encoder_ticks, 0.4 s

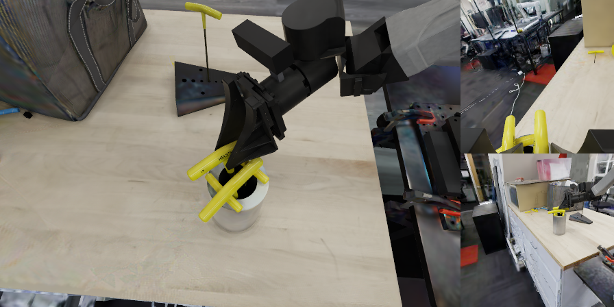R joints -3 108 62 28 -39 5, 498 85 194, 77 59 -25, 52 -80 -29, 34. Camera 483 277 574, 3 -46 -89, -100 -7 1
2015,3280,2750,2366,1604,2110,34

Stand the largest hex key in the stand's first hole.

2016,3282,2751,2367,1614,2111,36
